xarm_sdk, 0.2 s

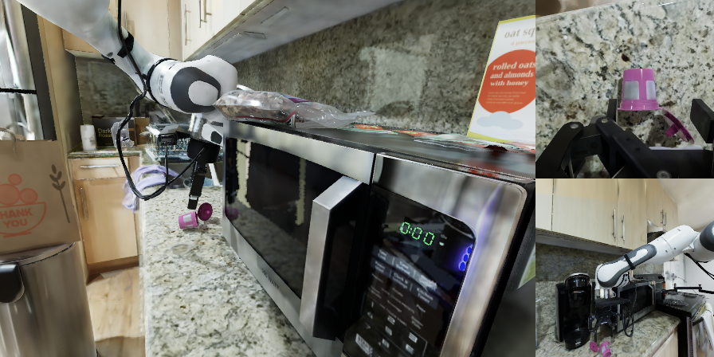R 652 106 74, -15 16 -98, 54 84 5, 68. Camera 319 -456 321, 71 65 -27, 69 -73 6
arm.set_servo_cartesian([651.8, 105.8, 73.5, 177.1, -12.4, 147.7])
arm.set_gripper_position(663)

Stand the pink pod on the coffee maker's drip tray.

arm.set_servo_cartesian([647.5, 104.7, 65.3, 177.2, -12.3, 147.8])
arm.set_gripper_position(664)
